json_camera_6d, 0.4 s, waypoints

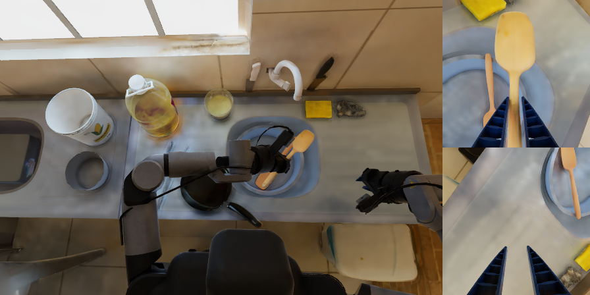R 488 124 917, -10 11 99, -67 -74 2, 30. L 239 43 979, 67 -3 74, 61 57 -54, 18. Camera 1054, -7 -29 -95
{"right": {"position": [0.488, 0.124, 0.917], "rotation": [-0.738, 0.658, -0.148, -0.667, -0.745, 0.020], "gripper": 0.030}, "left": {"position": [0.239, 0.043, 0.979], "rotation": [0.409, -0.819, -0.402, 0.615, 0.573, -0.541], "gripper": 0.018}}

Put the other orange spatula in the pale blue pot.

{"right": {"position": [0.488, 0.124, 0.917], "rotation": [-0.738, 0.658, -0.148, -0.667, -0.745, 0.020], "gripper": 0.030}, "left": {"position": [0.254, 0.056, 1.072], "rotation": [0.415, -0.815, -0.405, 0.610, 0.579, -0.540], "gripper": 0.000}}
